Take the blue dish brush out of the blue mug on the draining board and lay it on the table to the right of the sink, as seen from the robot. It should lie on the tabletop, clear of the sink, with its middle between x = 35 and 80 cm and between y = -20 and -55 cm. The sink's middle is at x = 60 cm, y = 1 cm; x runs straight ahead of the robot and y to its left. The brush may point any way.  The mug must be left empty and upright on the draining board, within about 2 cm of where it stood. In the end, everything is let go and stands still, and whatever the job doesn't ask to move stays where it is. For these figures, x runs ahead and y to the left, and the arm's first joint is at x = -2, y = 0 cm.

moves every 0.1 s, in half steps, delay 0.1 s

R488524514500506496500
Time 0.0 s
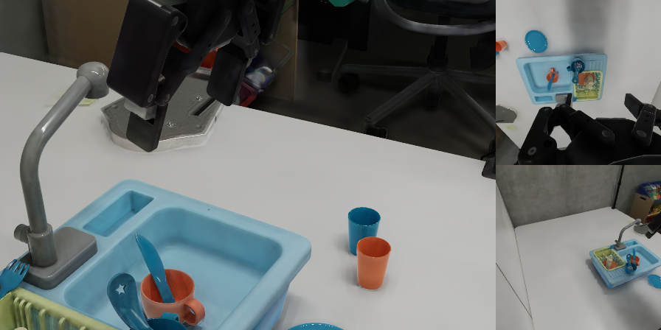C532 R492571363473596505449491415088e613461332

R474548526500510494500
R472548528500512494500
R460560537502512494500
R453568541502514494500
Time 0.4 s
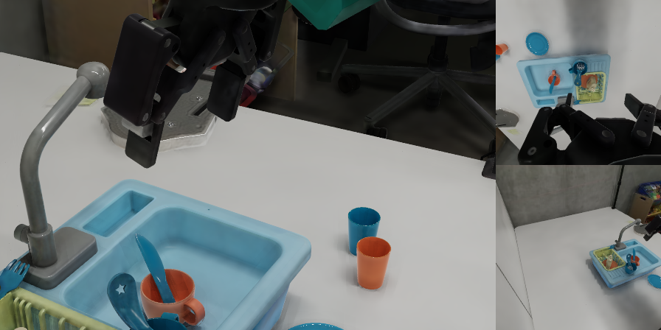C532 R491576365476597506446491417088e608461334

R447576545502514492500
R454560537500512494500
R452564535500512494500
R452568537500512494500
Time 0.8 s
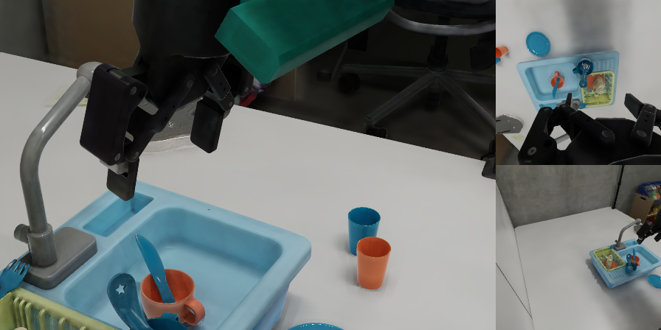C532 R487586370480598507441494420088e596462340

R450576539502514494500
R458560533500510496500
R458566533500512496500
R460570535502512496500
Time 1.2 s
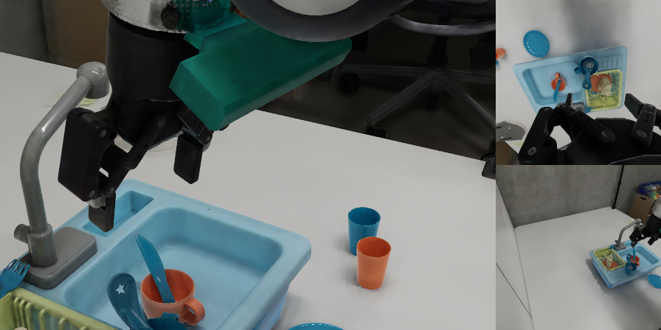C532 R482595374484598508437496423088e586465345

R462570534502514496500
R466566530502512496500
R468560524502510496500
R472550518502510496500
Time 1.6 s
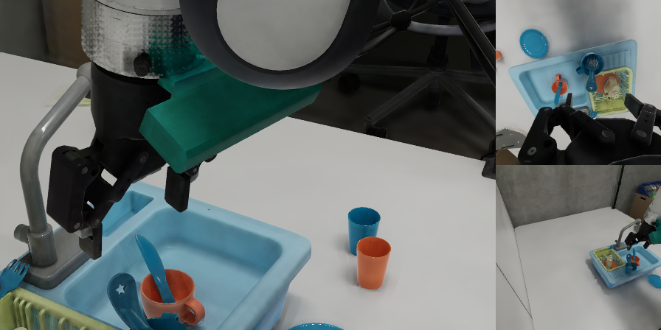C532 R479605378487599509432498426088e577469350

R476540514502508498500
R478532512502508498500
R482526510502506500500
R482522510504506500500
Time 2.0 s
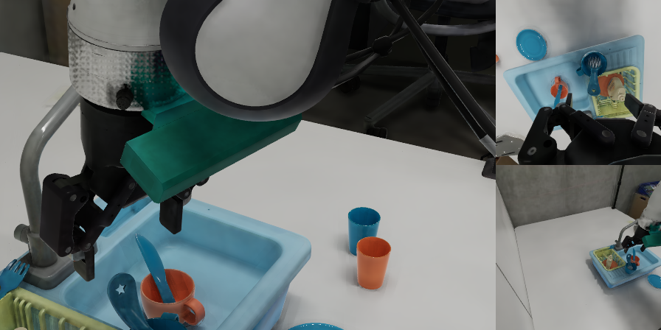C532 R478611379490599508430499429088e571472353

R484520510504504500500
R486520510504504498500
R486520510
R488514510
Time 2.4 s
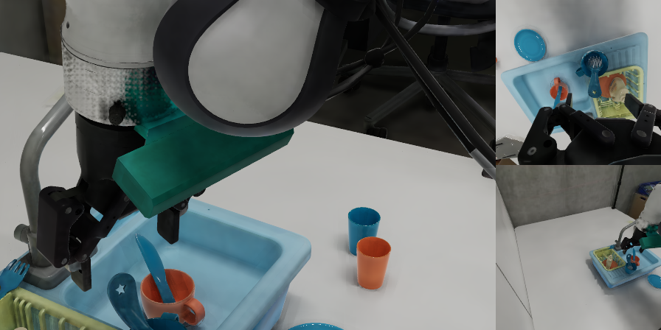C532 R477614380491599509429500430088e569474354

R488508508
R490504508
R490500506
R492500506
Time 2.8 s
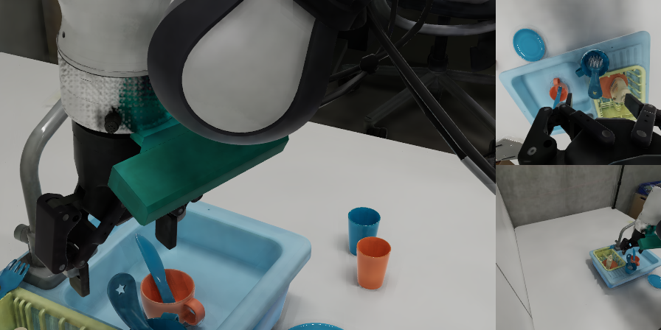C532 R476616380491599509429500430088e567475354

R492500506
R494500506
R496502504
hold
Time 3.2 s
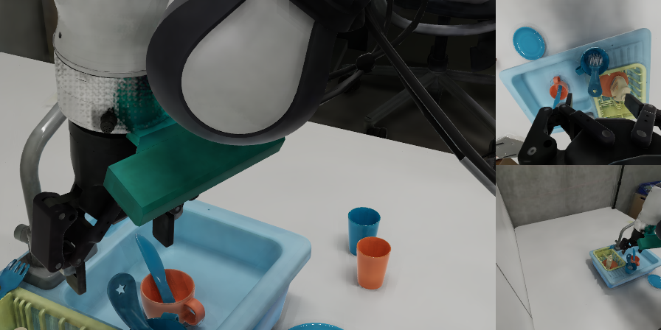C532 R475616381491599510428501430088e567475354

hold
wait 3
R498516502
R498534504
R496542504
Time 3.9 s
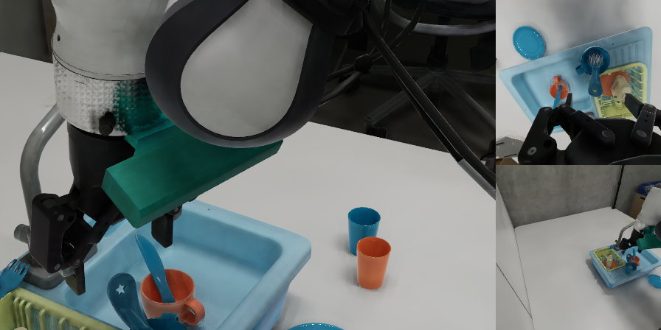C532 R475617381491599511428501431088e566476354

R496546504
R494532502
R494520502
R496508502
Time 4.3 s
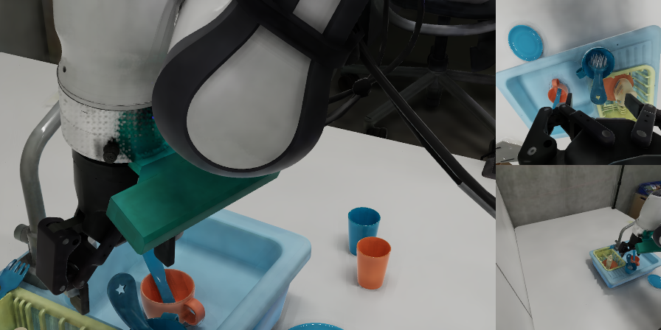C532 R475622381491599510428501431088e563478356

hold
R498498500500500500460
R498498500500500500460
R500498500500500500460
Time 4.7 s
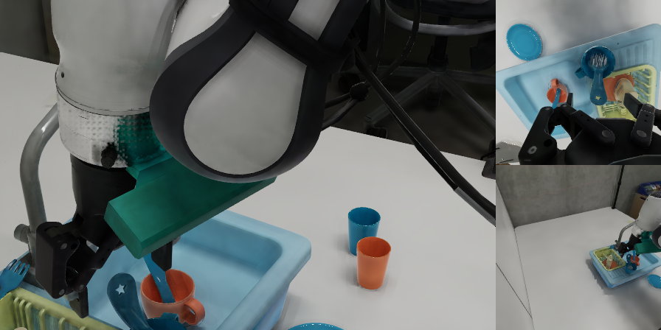C532 R475623382491599510428501431081e562479356

R500500500500500500460
R502500500500502500460
R502500500500502500460
R502500500500500500460
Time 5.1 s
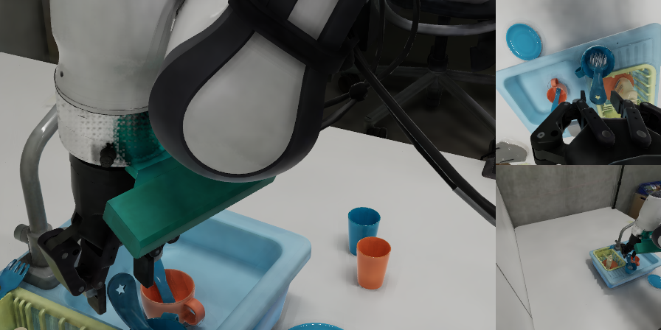C532 R475623382491599510428501431043e562479356

R502500498500500500462
R502492498500500500471
R502482498500500500474
R504456498500500500474
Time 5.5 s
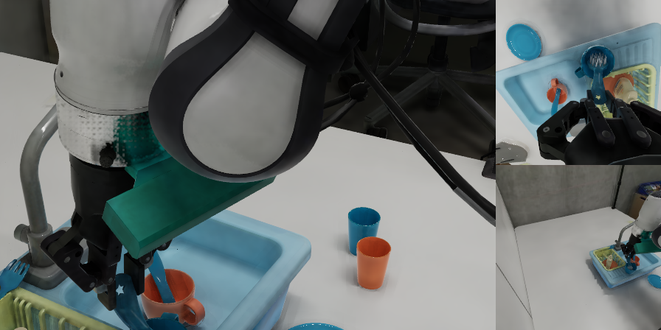C532 R474623382491599510428501431027e562479356

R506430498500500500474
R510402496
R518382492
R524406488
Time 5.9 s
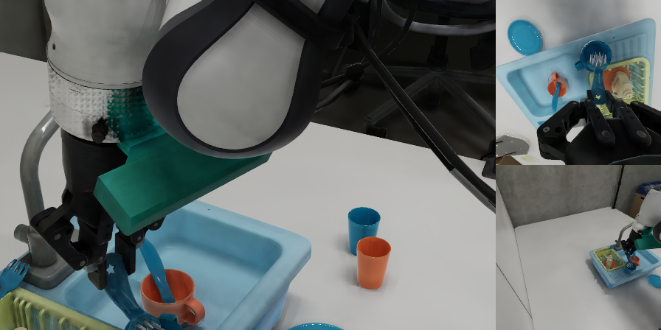C532 R472616383489599512427500431025e565476354

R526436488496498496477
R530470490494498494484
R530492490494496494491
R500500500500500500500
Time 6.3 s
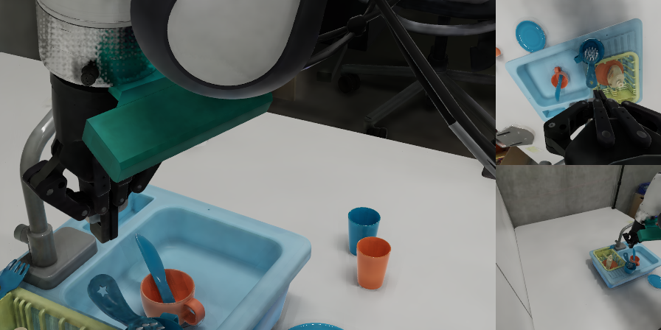C532 R472606382488598513427501432003e571472352

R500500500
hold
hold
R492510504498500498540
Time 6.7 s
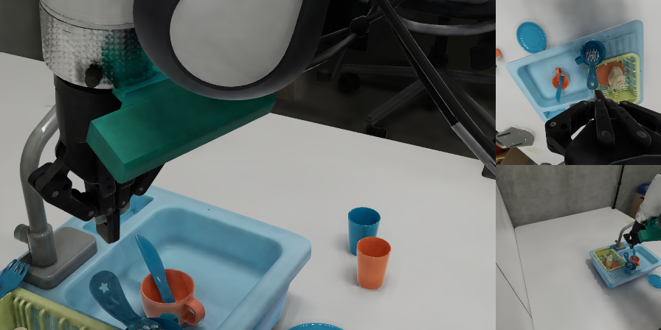C532 R473607382489599513427501432000e571472352

R488522508496498496540
R486538512494498494540
R482548514492496492540
R482550514490496492540
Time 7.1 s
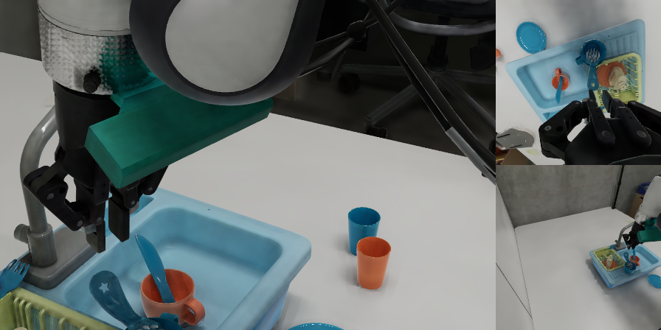C532 R473609383490599512427501432025e569473353

R480544510490496494540
R484530506492496494540
R486524502492496496540
R488520500492496494532
